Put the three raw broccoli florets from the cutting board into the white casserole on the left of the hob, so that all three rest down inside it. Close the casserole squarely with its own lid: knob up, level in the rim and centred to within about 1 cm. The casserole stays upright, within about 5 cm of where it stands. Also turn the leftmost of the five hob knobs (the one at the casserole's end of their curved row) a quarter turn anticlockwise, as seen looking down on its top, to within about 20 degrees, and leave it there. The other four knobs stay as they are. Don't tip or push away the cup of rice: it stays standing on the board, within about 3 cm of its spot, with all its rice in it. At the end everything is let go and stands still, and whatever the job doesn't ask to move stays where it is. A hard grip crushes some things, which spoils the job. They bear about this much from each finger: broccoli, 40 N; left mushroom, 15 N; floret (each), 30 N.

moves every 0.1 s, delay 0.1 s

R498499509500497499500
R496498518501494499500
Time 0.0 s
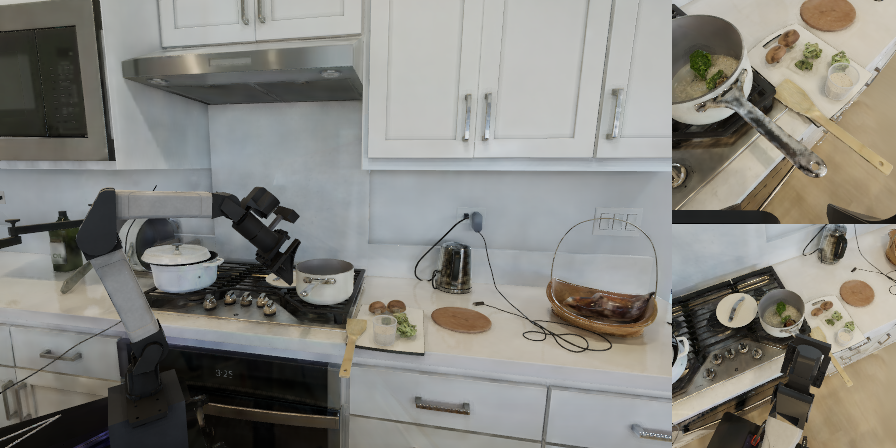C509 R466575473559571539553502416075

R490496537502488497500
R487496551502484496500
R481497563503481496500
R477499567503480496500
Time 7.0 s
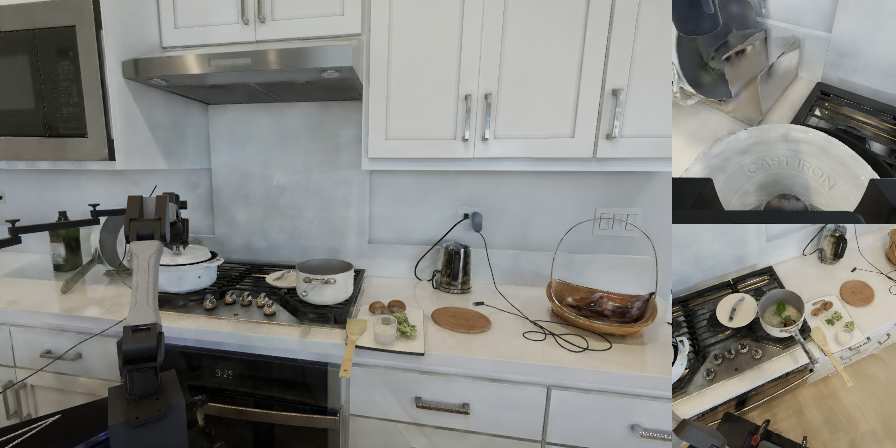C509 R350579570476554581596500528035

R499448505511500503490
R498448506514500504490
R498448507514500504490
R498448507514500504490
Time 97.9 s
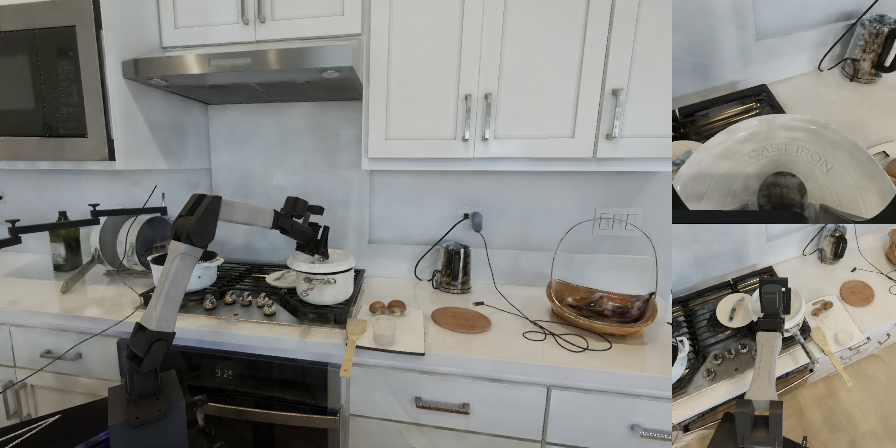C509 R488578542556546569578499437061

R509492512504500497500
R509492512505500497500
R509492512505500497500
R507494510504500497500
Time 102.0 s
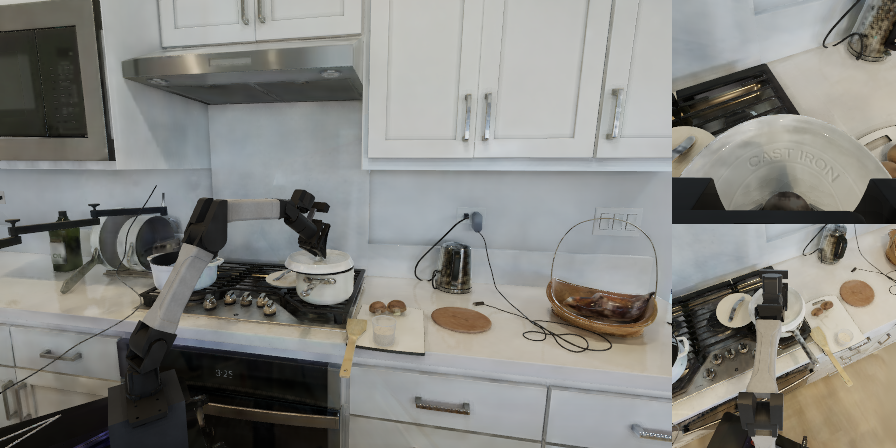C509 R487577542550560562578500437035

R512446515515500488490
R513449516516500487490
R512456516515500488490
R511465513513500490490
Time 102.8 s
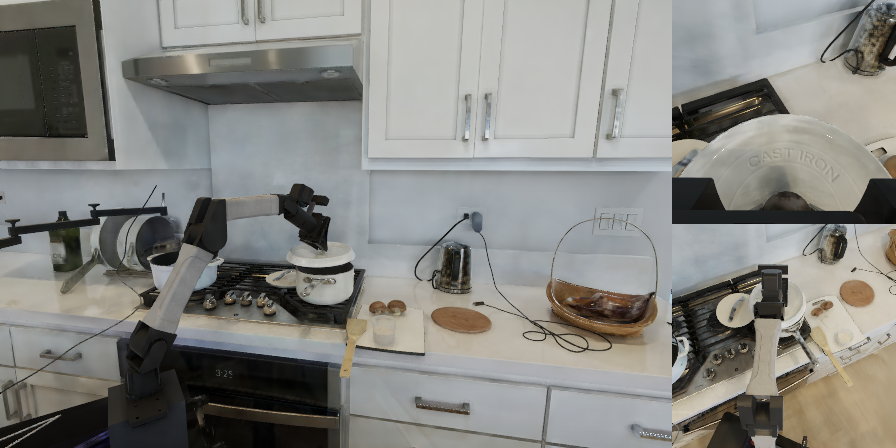C509 R489571544553554565578500437035

R507474508509500493490
R505477506508501494490
R504479506507500495490
R504479505507500495490
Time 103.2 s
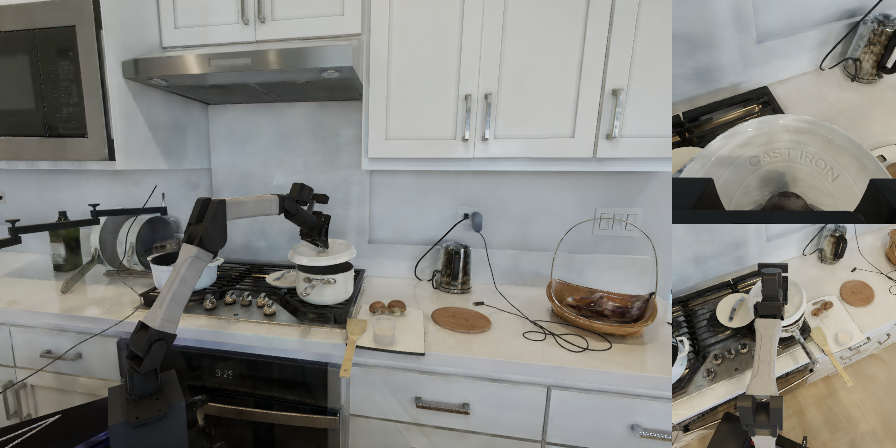C509 R489570545554552566578500437035

R505480505506500495490
R504481506506500495490
R504484506506500495490
R505487507505500496490
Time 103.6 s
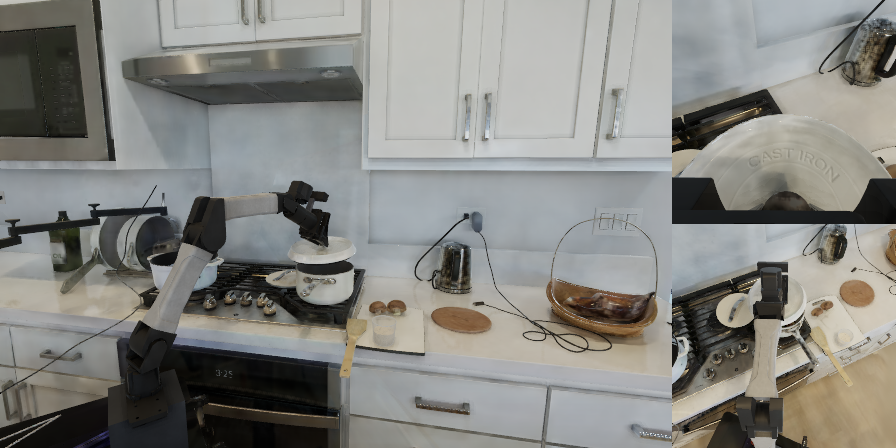C509 R489567545554551567578500437035

R506490507505500496490
R506492507505500496490
R506493507505500496490
R506493508504500496490
R506492508505500496490
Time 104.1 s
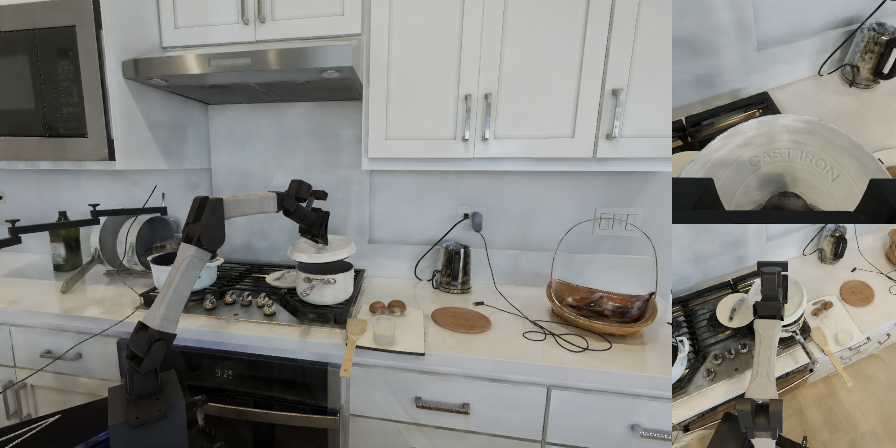C509 R489567545554550567578500437035

R506491507505500496490
R507491507505500496490
R506491508505500496490
R506489508505500496490
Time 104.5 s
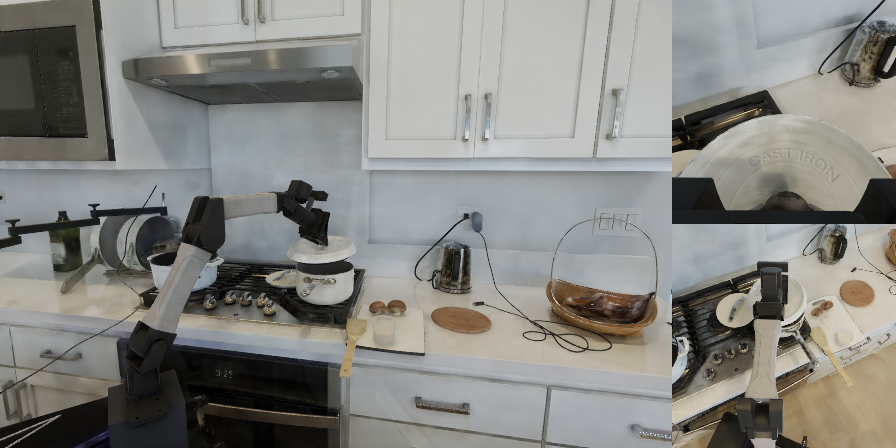C509 R489567544554551567578500437035

R506489508505500496490
R507489508505500496490
R501487512505499496490
R496486516505498496490
R481484527505494496490
R466482537506491496490
R447482548506486497490
R432483556506483497490
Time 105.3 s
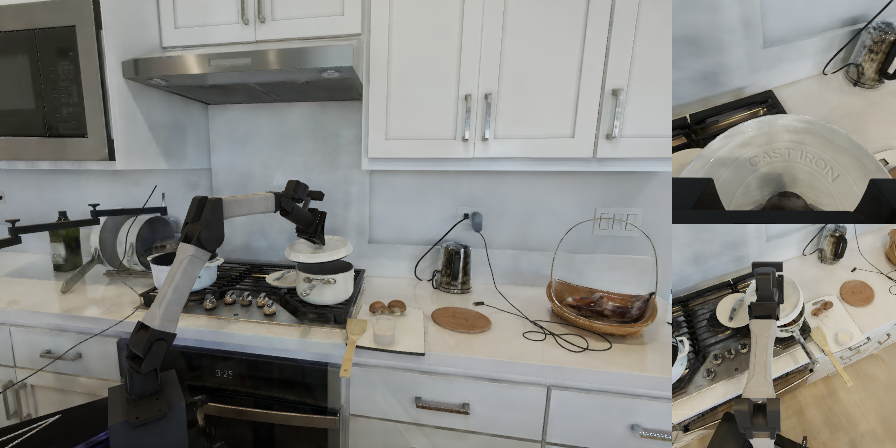C509 R482567549552551569580498440035

R423483557506481497490
R422483553506481498490
R424483546506482498490
R428483541506484498490
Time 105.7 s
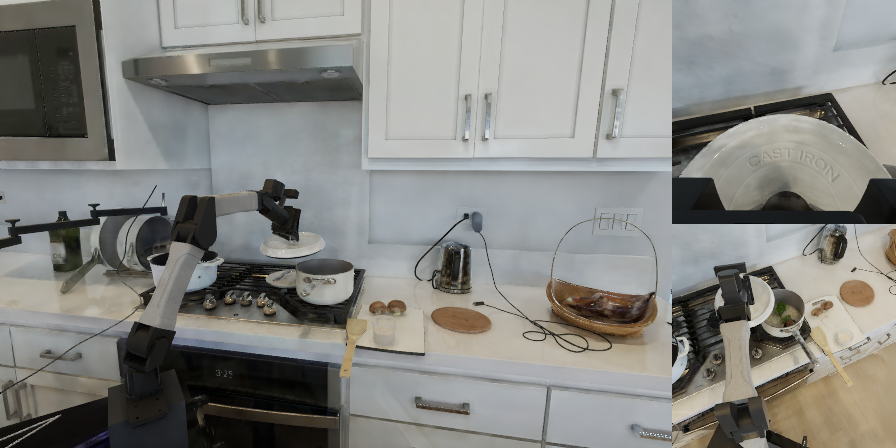C509 R454567565536551579591499459035

R429485535506485498490
R429486532506485499490
R427487529506485499490
R423487527506485499490
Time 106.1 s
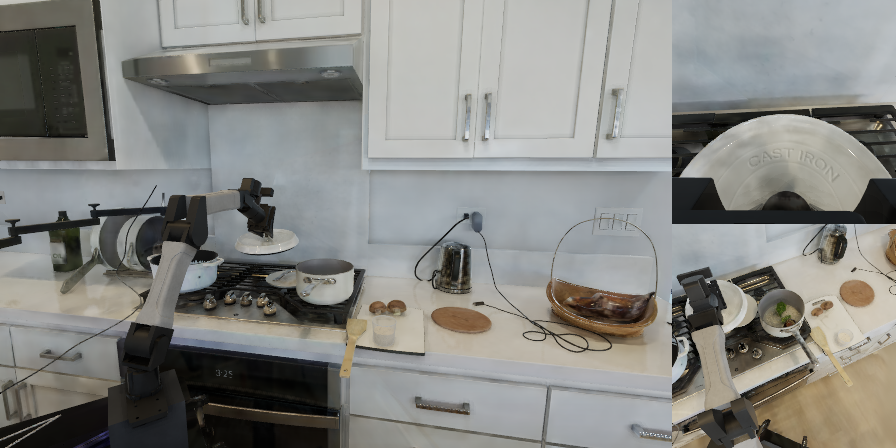C509 R429567573522550584597499475035

R419487523506484499490
R417487521506484500490
R417488516506484500490
R418488513506484500490
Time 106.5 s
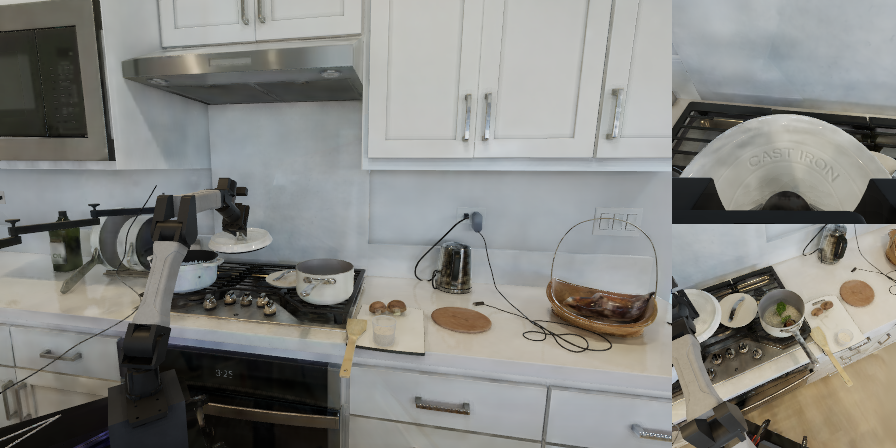C509 R401567577506550586600499493035

R419488509506485500490
R420488506506485501490
R425492503506486501490
R430495501506487501490
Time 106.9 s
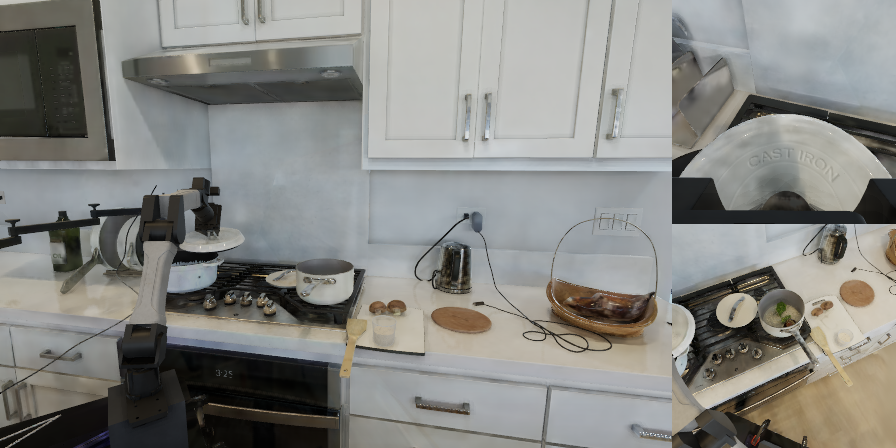C509 R374567576491550586599499511035

R444503501506489501490
R455511502506492501490
R470516503505494502490
R481514503505497502490
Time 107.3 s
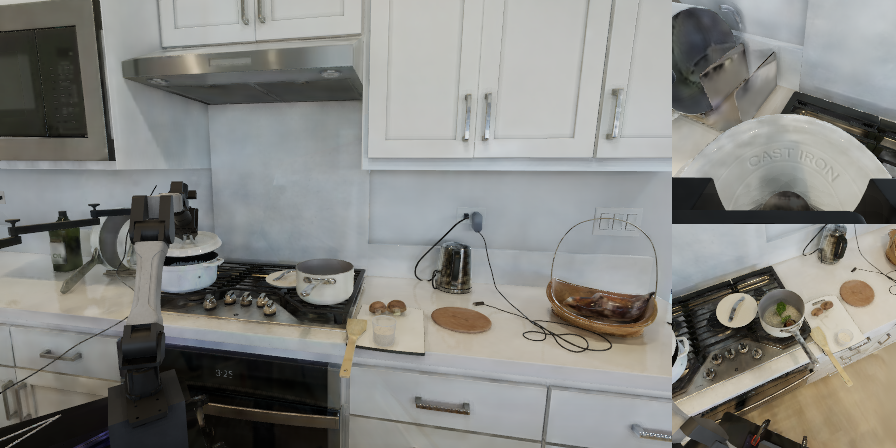C509 R356574572481552583597499523035

R492506506507499502490
R497499509509500502490
R499503507506500501490
R499509507503500500490
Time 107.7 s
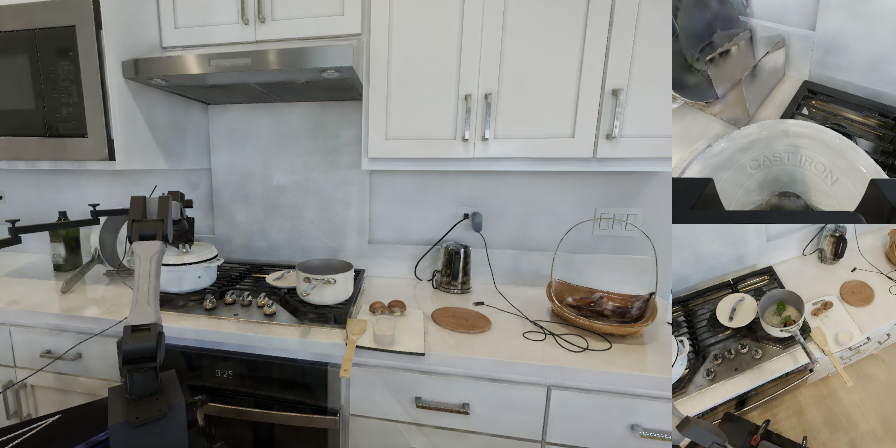C509 R355578572480551584597500524035

R499512506501500500490
R499515505499500499490
R499515505
R499515505
R500515505
R500515505
R500514505
R499514505
R499514505
R500513505
R500513505
R500513505
R499512505
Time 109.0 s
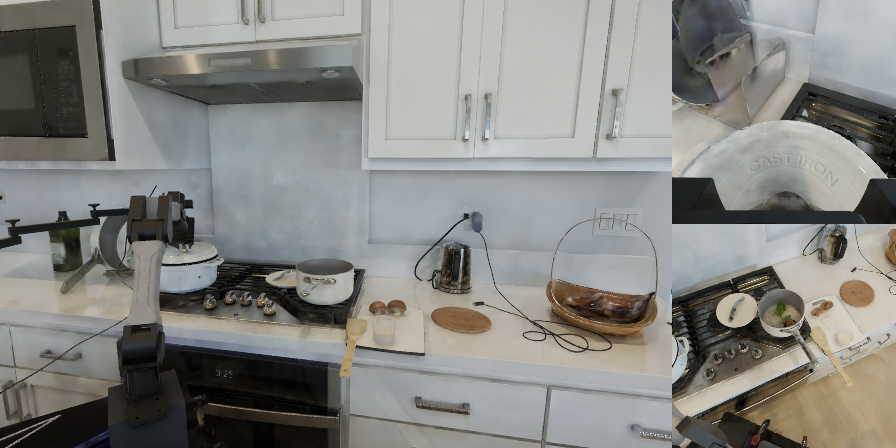C509 R355578572480550584597500523035

R500512503
R500512502
R501511500
R501510499
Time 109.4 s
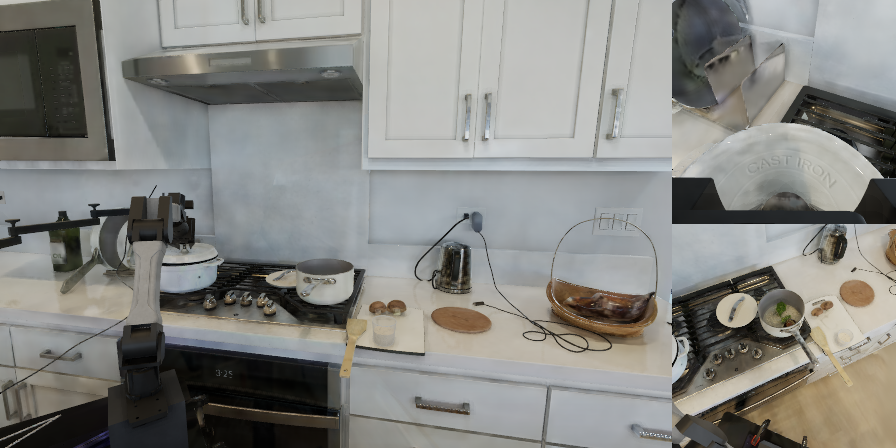C509 R355579574480549585597500523035

R501509497
R501509497
R501508497
R501508497
R501508497
R501508497
R501508497
R501508497
R501508497
R501508497
R501508497
R501507497
R501507497
R501504497
R500500497
R501500497498499499519
R501500497498499499519
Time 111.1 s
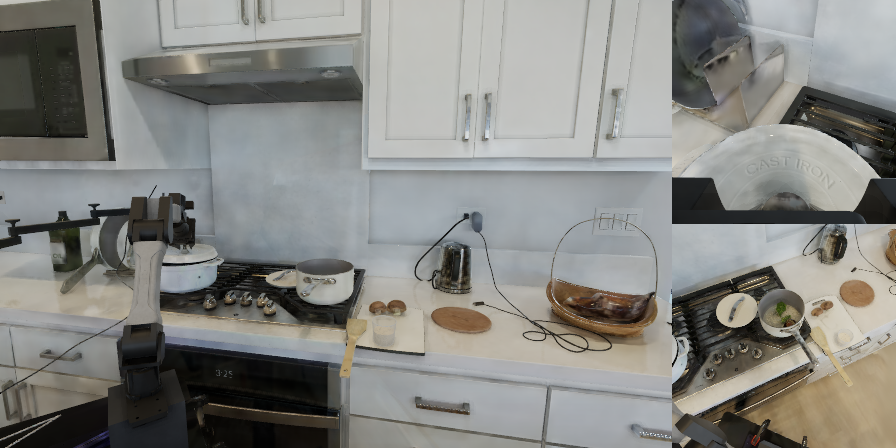C509 R355579574480548585597500523035

R500500497498499499519
R499503495496500502500
R498506493494501504500
R497506492494501504500
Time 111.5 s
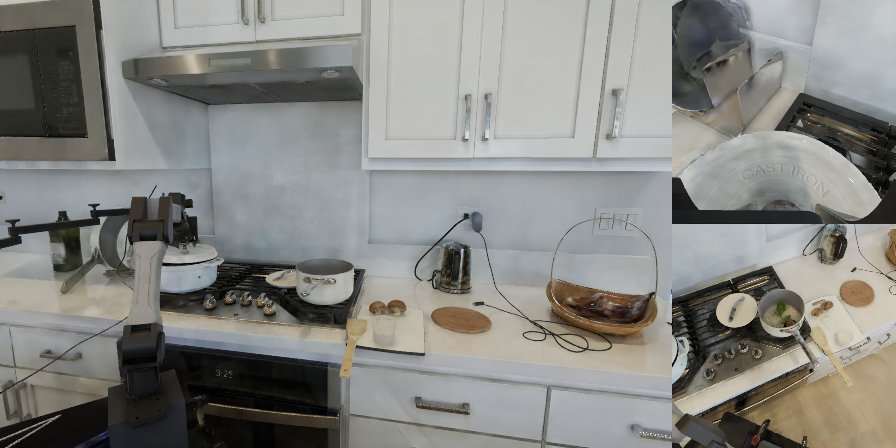C509 R356578576481546587597495524054

R498506492494500503500
R498507492494500503500
R499502492495500502520
R499495493496500501520
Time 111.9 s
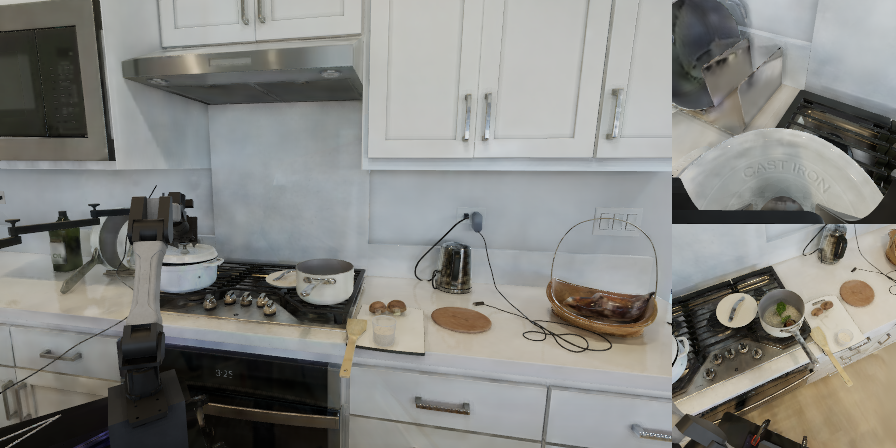C509 R355578574481549585597498523063

R502482488498500501511
R504472482
R512474471499501500500
R519471461499503500500
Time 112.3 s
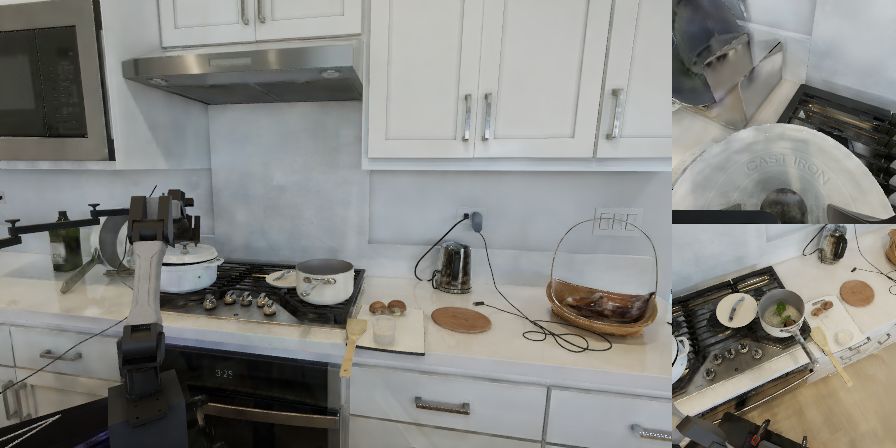C509 R356576571481552583597499523074

R523472459499503500500
R525480461499505500500
R530493465497507499500
R535506464495508499500
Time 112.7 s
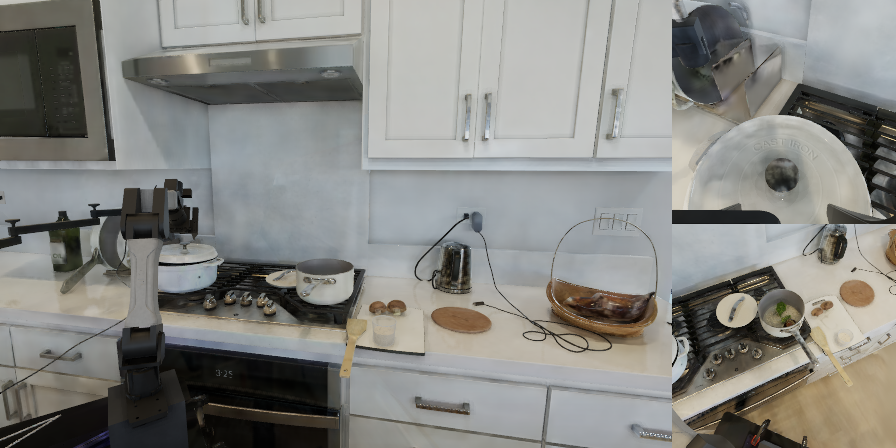C509 R360567559482551584598500521074

R537510464494509498500
R535512464494510498500
R532511464495511499500
R530513464496511499500
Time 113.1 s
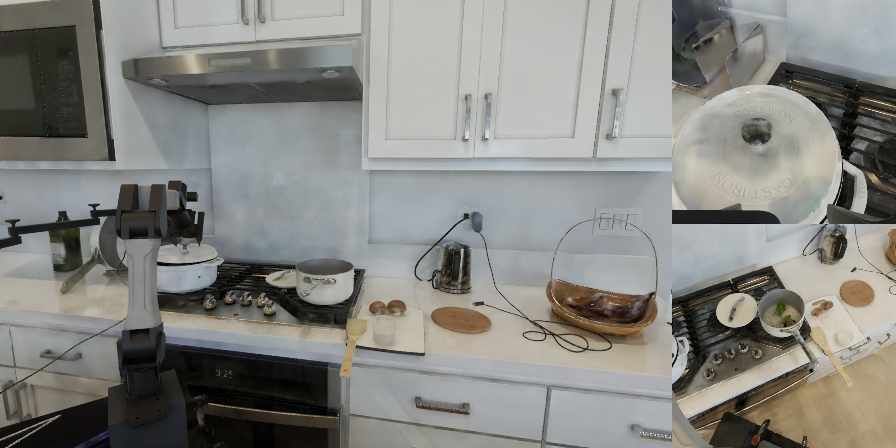C509 R369571549489557581599500513074

R530515464495511499500
R528520466495512499460
R526523468495512500460
R524527467495512500471
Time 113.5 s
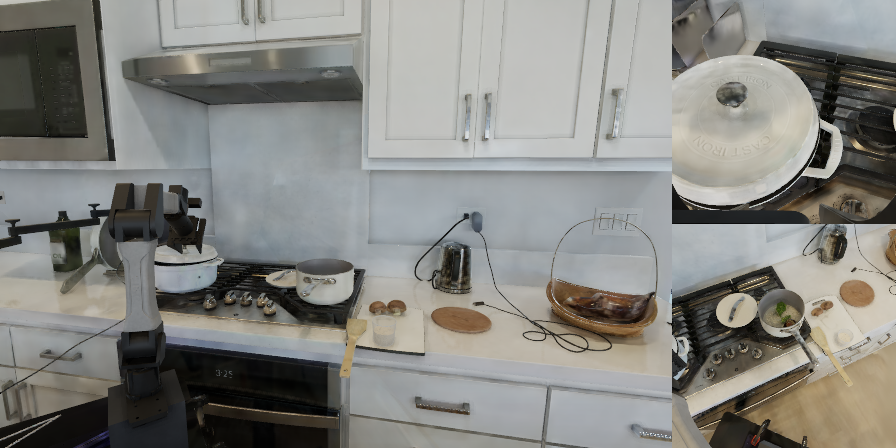C509 R376577539497563578600500503039

R524528468496512500493
R523525470497512499510
R522522473499512499500
R516511484502509500500
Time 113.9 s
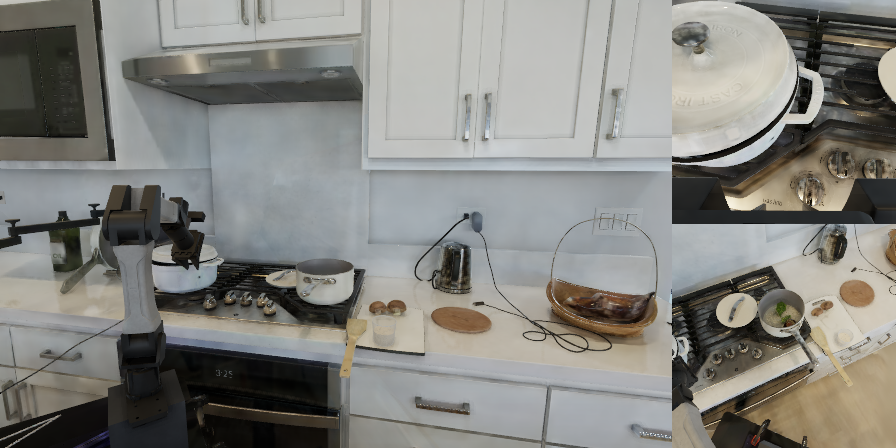C509 R381588527505570572600499494031

R515509486503509500500
R514507489503508500500
R514509487503508499500
R513506490503507499500
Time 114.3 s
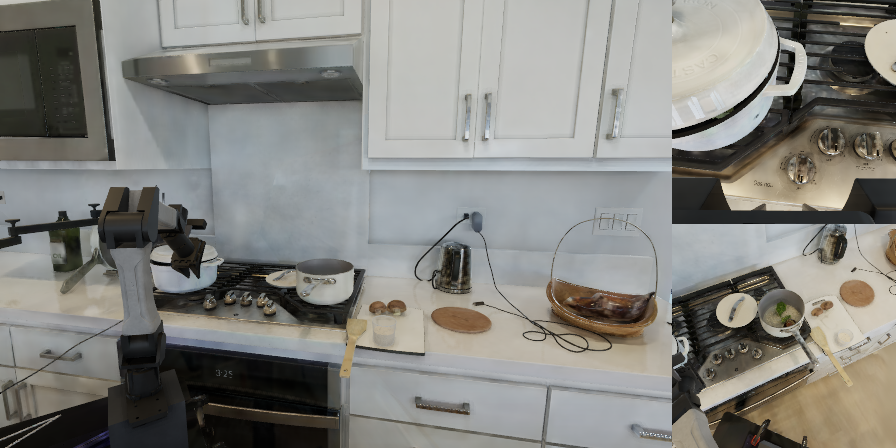C509 R384592522509571570599499488031

R512506492503506499500
R511504493503505499500
R510504493503505499500
R510503493503505499500
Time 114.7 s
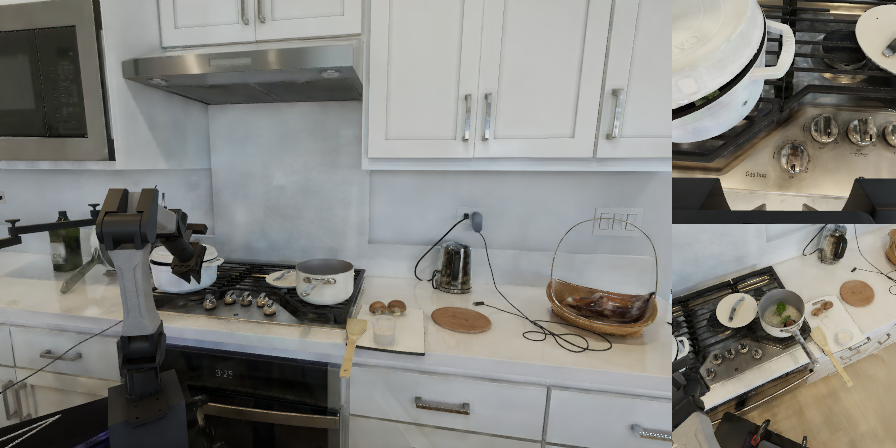C509 R385595520512572568599498484031

R510503494503505500500
R510503494503504500500
R510503493503504499500
R509502495503504499500
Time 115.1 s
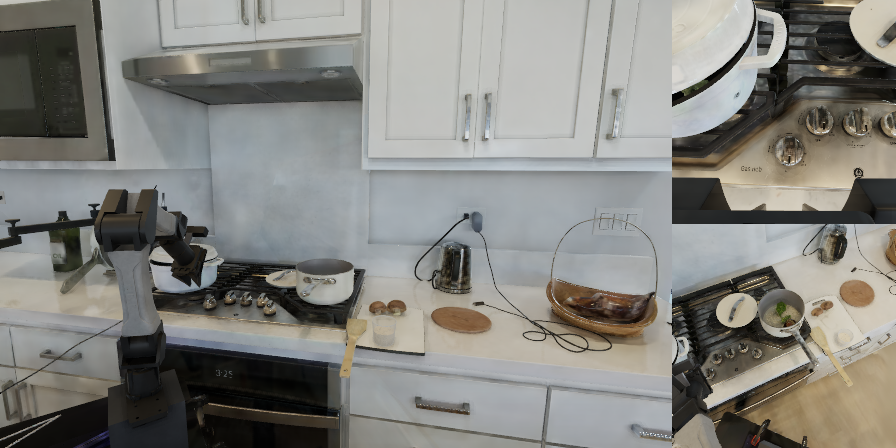C509 R386597518514573567598498482031

R507500497504503499500
R506499499504503499500
R506499499504502499500
R505498499504502499500
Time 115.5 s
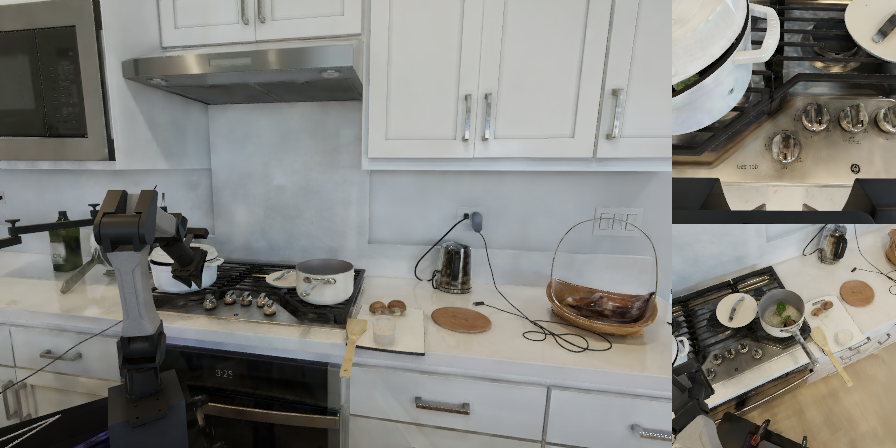C509 R387598517515572567598498480031

R505498499503501500500
R505498500
R503498501
hold
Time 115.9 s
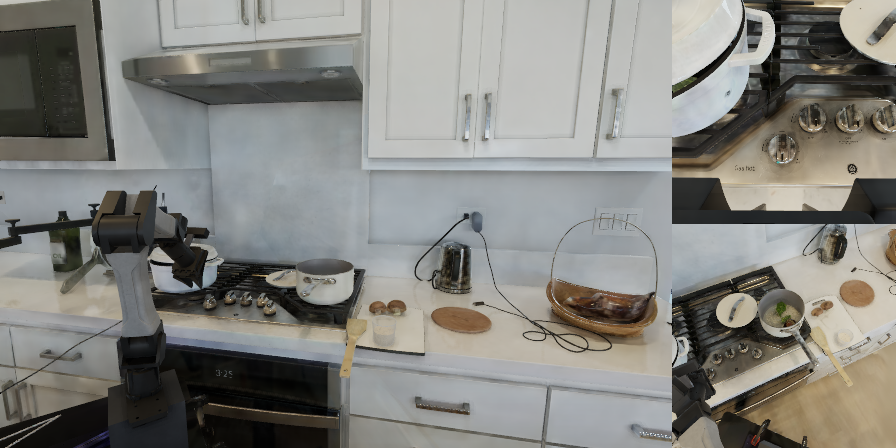C509 R388597517516570569598499479031

hold
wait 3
R501504506
R501508513
R503519526
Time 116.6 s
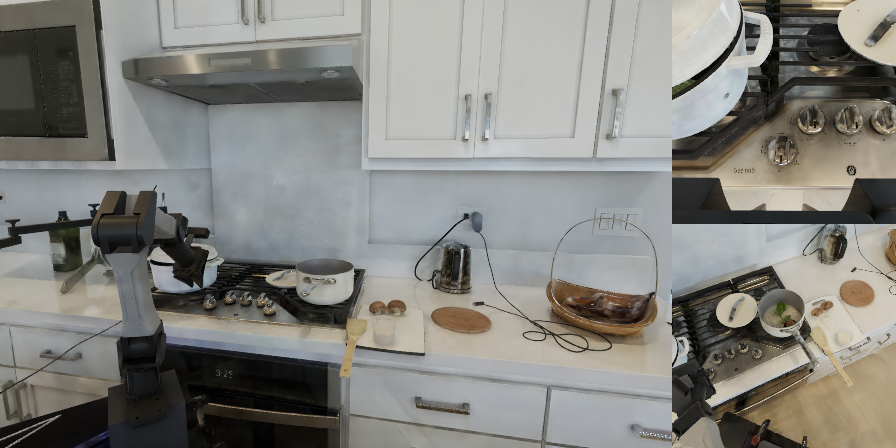C509 R389597518516570570598499478031

R503529537
R503533542
R502527545
R501516541505498500500
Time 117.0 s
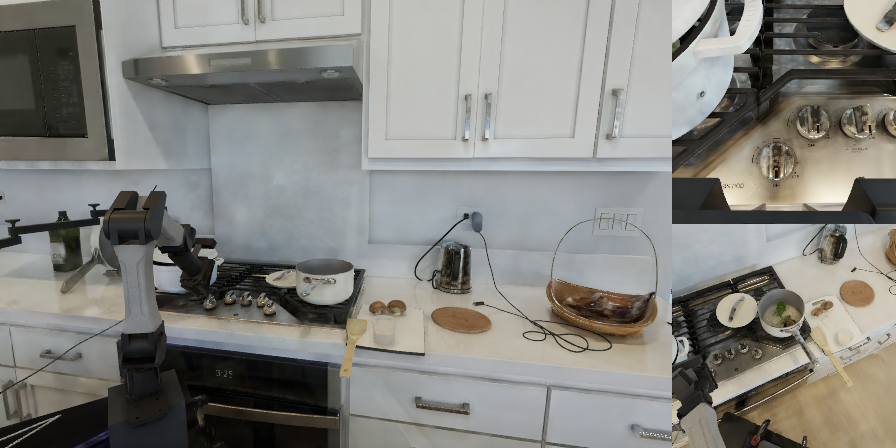C509 R391610525518574565597497477031

R500510536506498501500
R499505527506498501500
R498504522504498501500
R498501516503498500500
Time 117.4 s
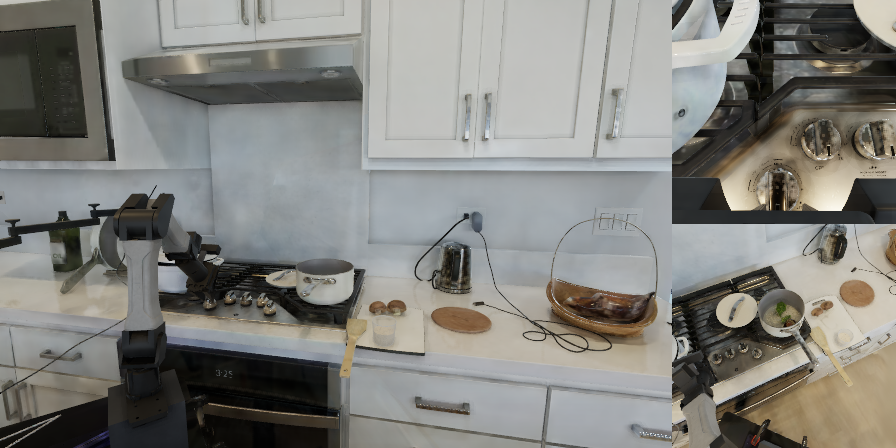C509 R392614532517572568597498477031

R498500513
R498499510501498500468
R498500509501498500468
R499500508501499500481
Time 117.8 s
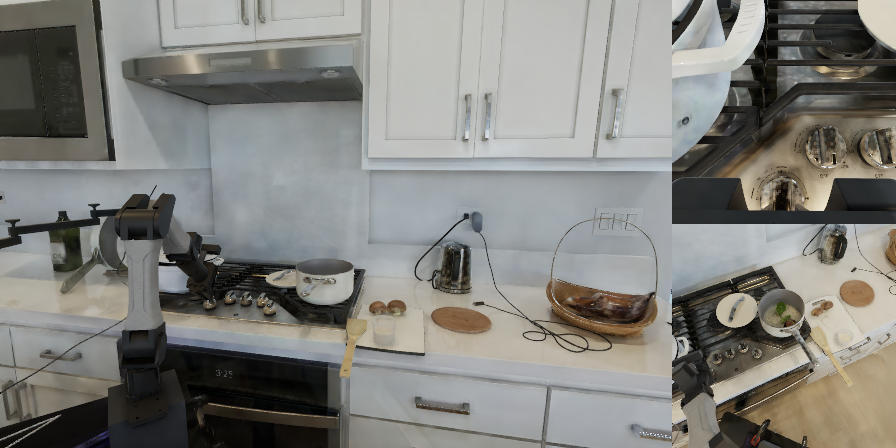C509 R390614533515571569598500479013

R503500508500500499487
R503500508500501499487
R502500507501501499487
R502500507502496499490
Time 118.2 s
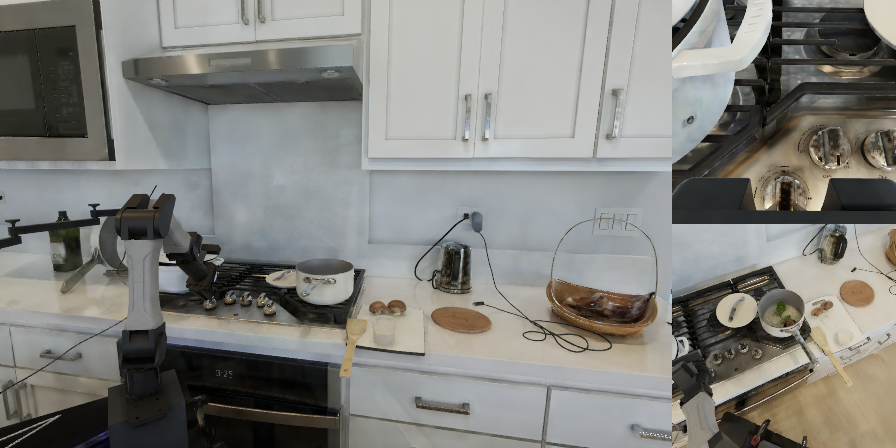C509 R390614533515572568598499480013

R502500507502491500490
R501500507501480500490
R500501507502471500490
R499501507502464500490
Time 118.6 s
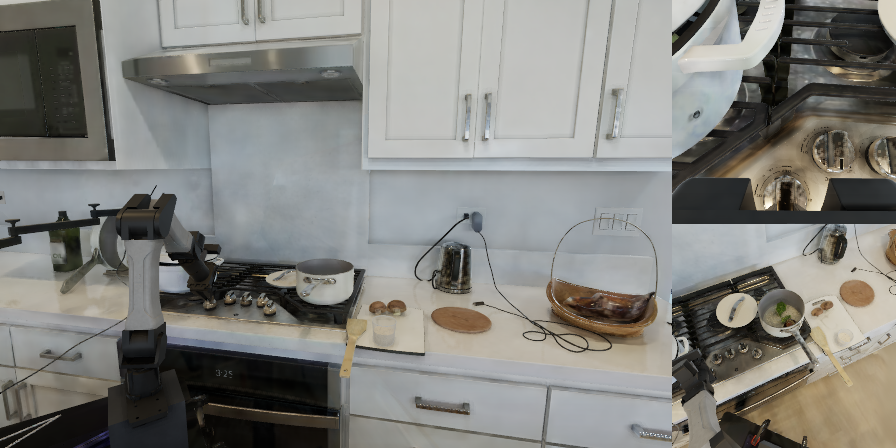C509 R390614533505573568600499494013

R498501507503460500490
R496500507503457500490
R495501506503456500490
R494500506503455500490
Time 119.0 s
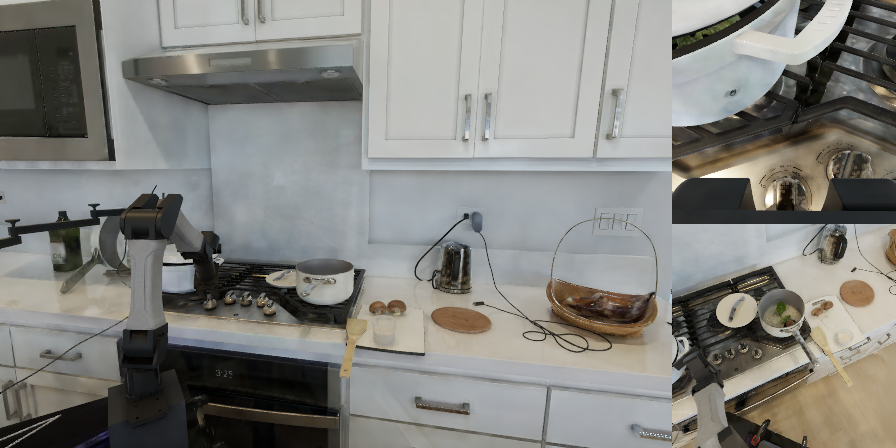C509 R391614532477574564595502532013

R493500505504454501490
R493500505504454501490
R492500504505454501490
R492500504505455501490
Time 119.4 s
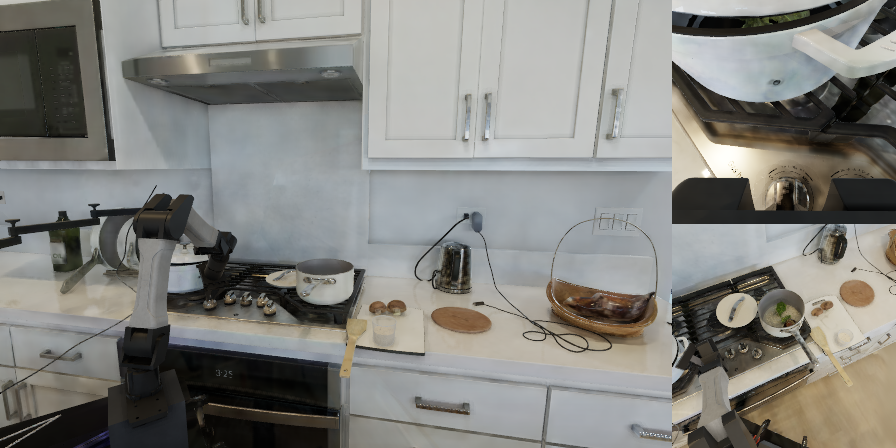C509 R391614532452574547574505567014

R491500503506456502490
R491499502506459503490
R490499501507461504490
R490498501507468504490
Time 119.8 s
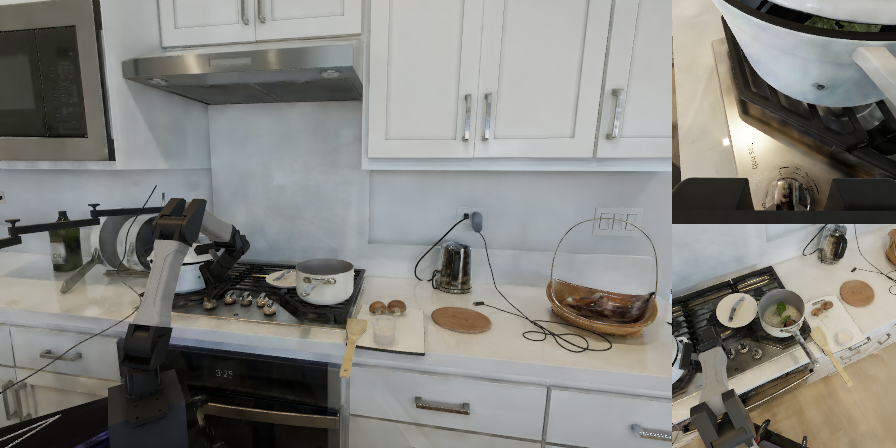C509 R392614532437573525543506590014

R489497500507475505490
R489497500506483505490
R489497500505490505490
R489498500503494505518
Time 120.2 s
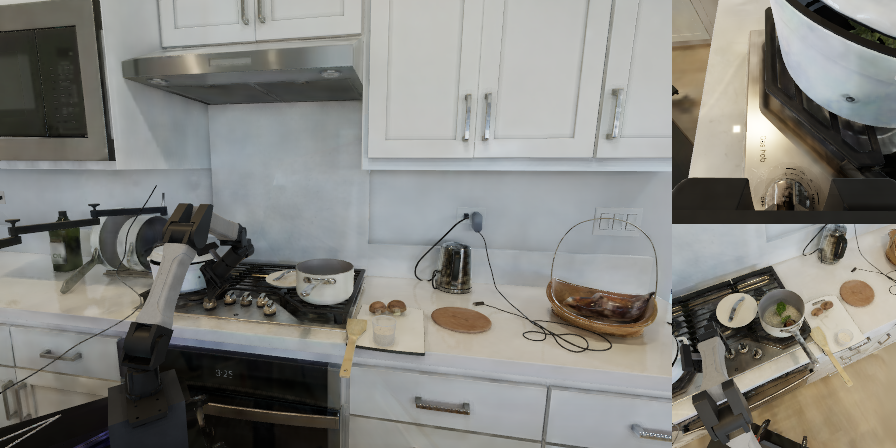C509 R392614532433572515525503597014

R489498500502496505518
R489498500501497505517
R490498499500498505500
R492499498499499504500
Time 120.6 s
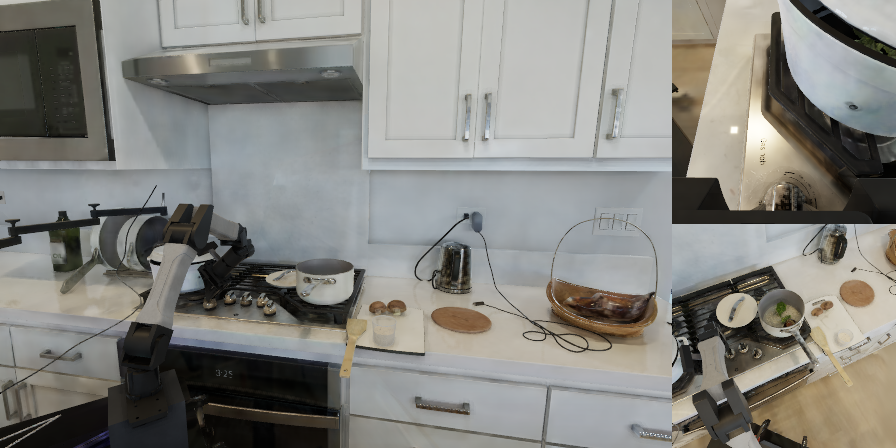C509 R391614533430570515522501597031

R494500497
R497500497
R498500497
R501495497
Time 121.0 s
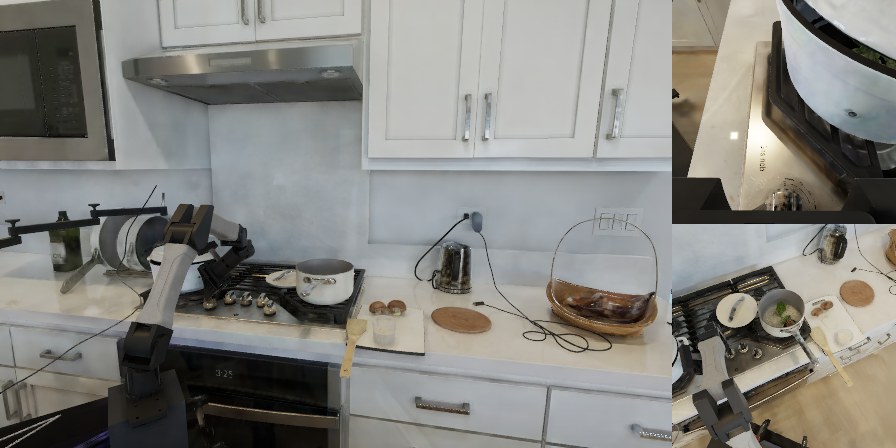C509 R390614532429568515522501598031

R503489498
R509476495499505498500
R514466491499510497500
R521457481499521497540
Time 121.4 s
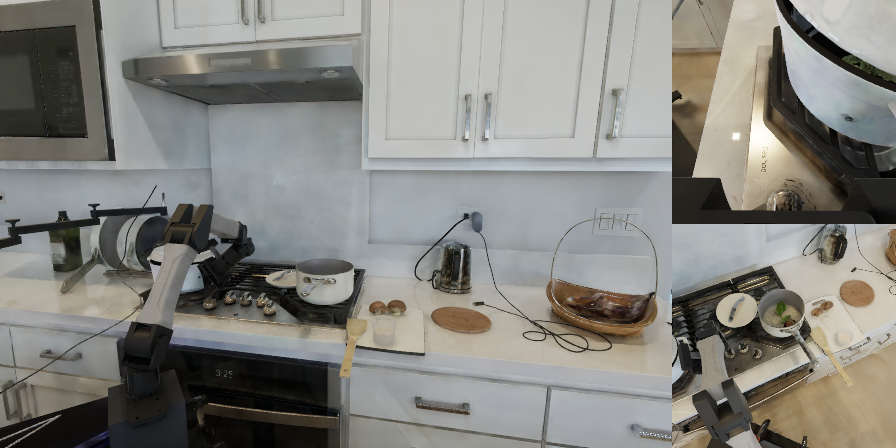C509 R390611532428568515523503597031

R528446474500531495540
R531446469501539496530
R530452474502543497508
R524468482502538498500
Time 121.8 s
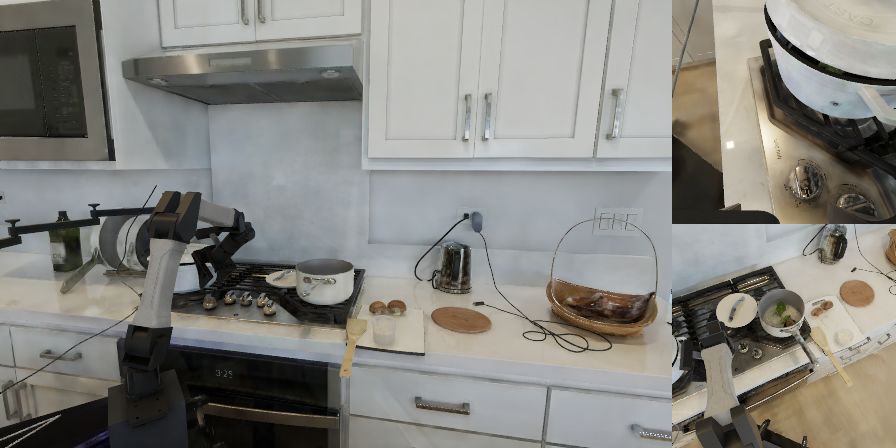C509 R396595522437570535552503586074

R520480488502532500500
R515491497501522499500
R512497500501515499500
R510498503501509498500
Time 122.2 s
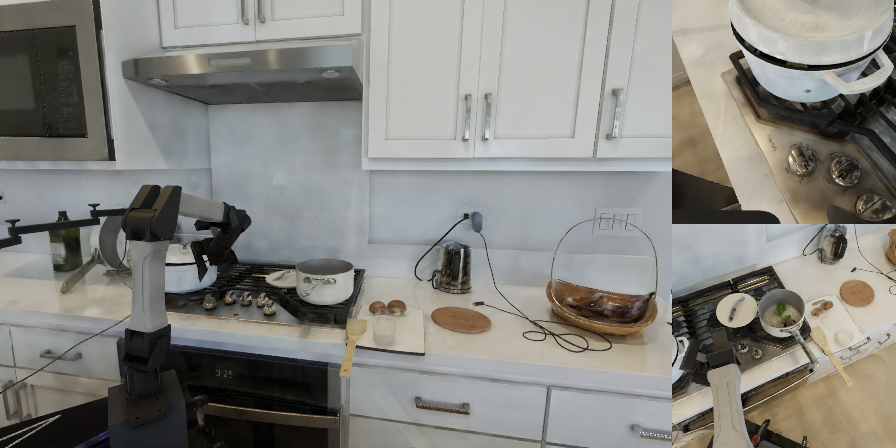C509 R399591519446569548569504572074

R508498501501507498500
R508497499501505497500
R508497499501505497500
R506497498501504497500
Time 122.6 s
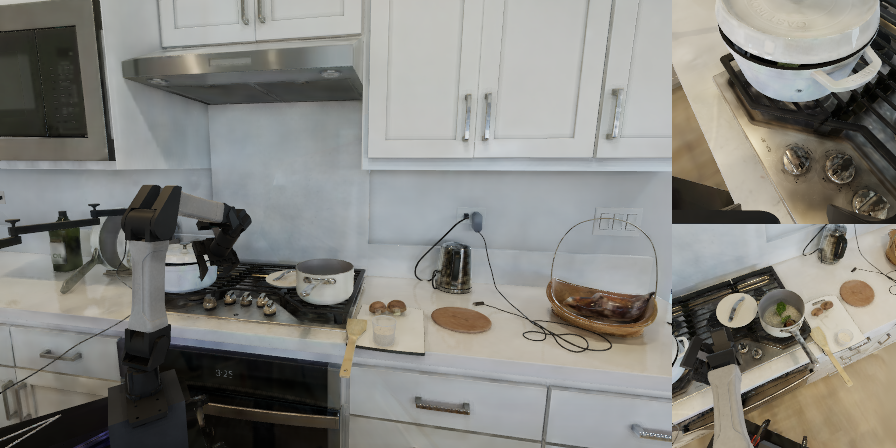C509 R400591519448569550572504569074

R504497498501503498500
R502498499
hold
hold
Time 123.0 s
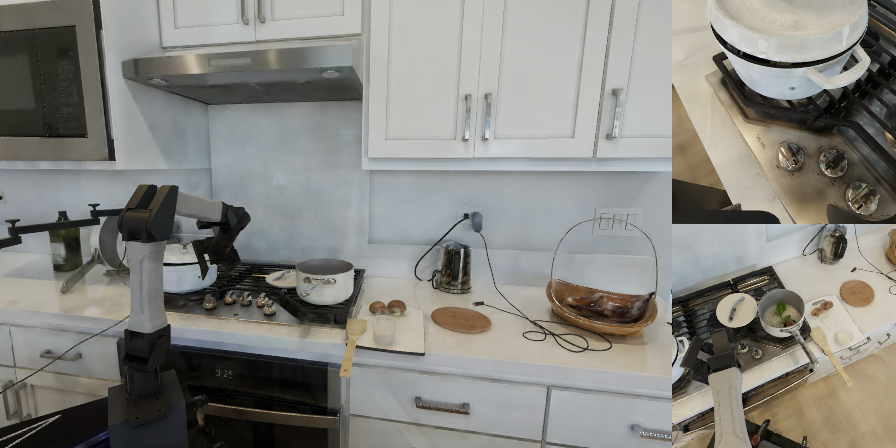C509 R401590519451570553574501567074

hold
hold
hold
hold
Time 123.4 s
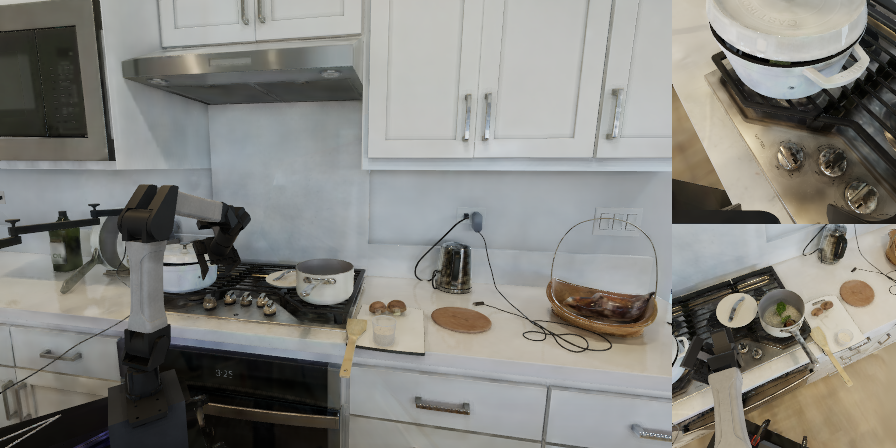C509 R401590519451570553574501567074

hold
hold
hold
hold
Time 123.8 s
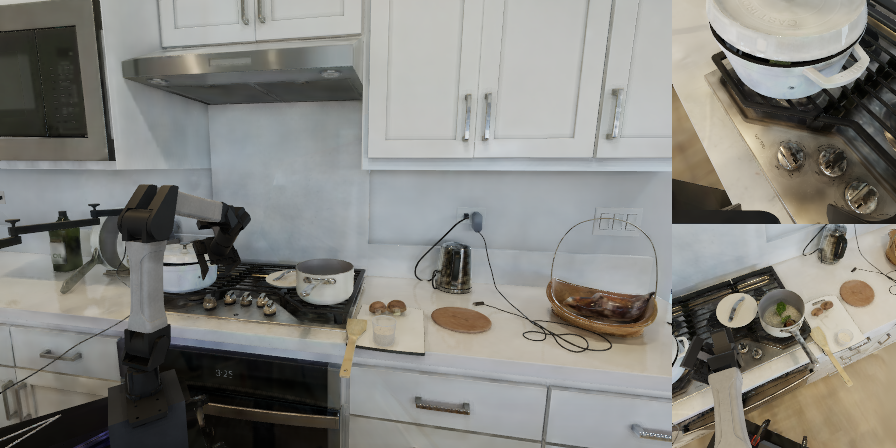C509 R401590519451570553574501567074

hold
hold
hold
hold
